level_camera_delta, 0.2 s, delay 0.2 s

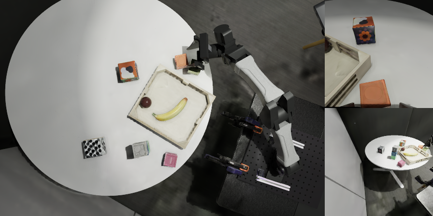R 112 1000 277, -89 46 -1, -2 -1 100, 74. Camera 1073, -1 100 5, 100 1 0

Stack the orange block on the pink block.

R468524495498501498500
